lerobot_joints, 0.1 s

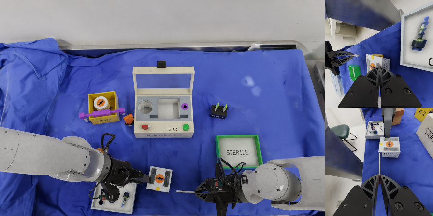R joints 22 -26 -81 -136 47 6 4, 145 -94 50, -4 63 -77, 99 -7 -10, 2. L joints -18 -46 76 -123 45 -6 14, 187 68 44, -13 -70 -70, 13 69 -71, 0. Camera 115 21 825, 37 0 -93, -1 -100 0
{"right_j1.pos": 22.1, "right_j2.pos": -25.6, "right_j3.pos": -81.3, "right_j4.pos": -136.4, "right_j5.pos": 46.5, "right_j6.pos": 6.3, "right_j7.pos": 4.0, "right_grip.pos": 3, "left_j1.pos": -18.3, "left_j2.pos": -45.5, "left_j3.pos": 76.2, "left_j4.pos": -123.2, "left_j5.pos": 44.5, "left_j6.pos": -6.2, "left_j7.pos": 14.1, "left_grip.pos": 0}

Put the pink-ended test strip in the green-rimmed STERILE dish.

{"right_j1.pos": 36.3, "right_j2.pos": -31.2, "right_j3.pos": -93.3, "right_j4.pos": -130.6, "right_j5.pos": 49.6, "right_j6.pos": -3.6, "right_j7.pos": 12.3, "right_grip.pos": 0, "left_j1.pos": -18.3, "left_j2.pos": -45.6, "left_j3.pos": 76.3, "left_j4.pos": -123.1, "left_j5.pos": 44.4, "left_j6.pos": -6.2, "left_j7.pos": 13.8, "left_grip.pos": 0}
